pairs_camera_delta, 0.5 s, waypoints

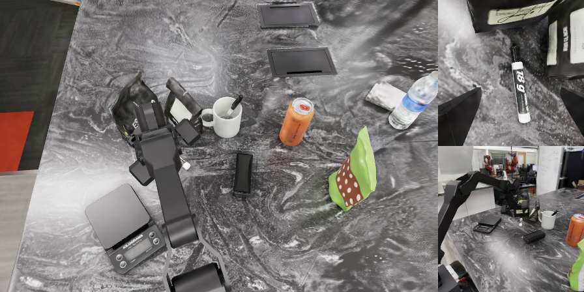R -135 17 799, -8 2 100, 74 -67 7, 86. Camera 767, 1 -50 -87

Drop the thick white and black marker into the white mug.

position x=-1 y=-1 z=+19 rotation rx=-0.6 ry=+0.2 rz=+0.3 grip=-52
